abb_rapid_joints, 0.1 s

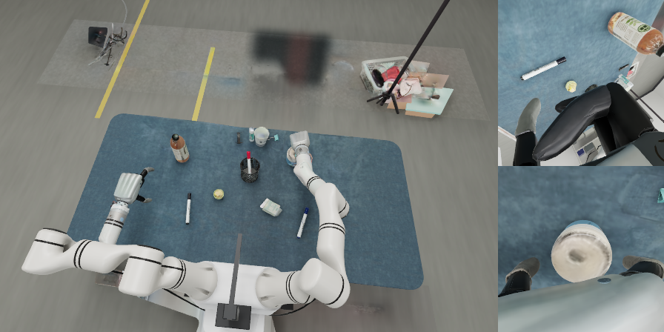R joints 72 -98 16 -36 1 20 -76, 624 -204 91, 0 0 -100, 99 13 0, 95, tips 1 72 140, -4 157 143, -16 85 90, -29 92 71, -48 91 67. L joints -5 -61 -2 -99 90 86 1, 331 374 224, 43 -49 -75, 87 1 49, 103, tips 3 70 139, 11 162 138, 21 84 89, 45 91 98, 52 87 60. Camera -99 -32 1259, 47 3 -88, 10 -100 2
T_ROB_R: MoveAbsJ [71.7,-98.4,16.3,-36.1,1.0,20.0,-75.8], vmax, fine, tool0;
T_ROB_R: g_MoveTo 94.5;
T_ROB_R: Set_thumb [1.0,72.0,140.0];
T_ROB_R: Set_index [-3.7,157.4,142.6];
T_ROB_R: Set_middle [-15.6,84.9,90.5];
T_ROB_R: Set_ring [-28.9,92.2,70.7];
T_ROB_R: Set_little [-47.9,90.7,66.5];
T_ROB_L: MoveAbsJ [-4.6,-60.9,-1.5,-99.1,89.8,85.7,0.7], vmax, fine, tool0;
T_ROB_L: g_MoveTo 102.9;
T_ROB_L: Set_thumb [2.6,70.1,139.0];
T_ROB_L: Set_index [11.1,162.1,137.7];
T_ROB_L: Set_middle [21.4,84.2,88.6];
T_ROB_L: Set_ring [45.4,90.7,98.0];
T_ROB_L: Set_little [52.1,87.3,60.4];

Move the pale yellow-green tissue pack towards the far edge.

T_ROB_R: MoveAbsJ [72.4,-92.3,14.9,-49.9,5.4,28.8,-76.9], vmax, fine, tool0;
T_ROB_R: g_MoveTo 100.8;
T_ROB_R: Set_thumb [1.0,72.4,139.9];
T_ROB_R: Set_index [-3.8,157.0,142.7];
T_ROB_L: g_MoveTo 103.0;
